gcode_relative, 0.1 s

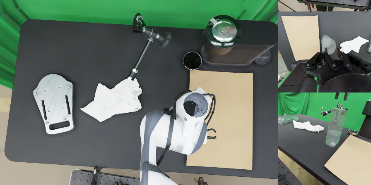R 448 -80 266, 0 2 -100, -4 100 2, 37. Camera 331 45 1426, 16 3 -99, 13 -99 -1

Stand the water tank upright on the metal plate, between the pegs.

G91 G1 X-0.3 Y-0.1 Z-0.2 A0.0 B0.0 C0.0 S37.7
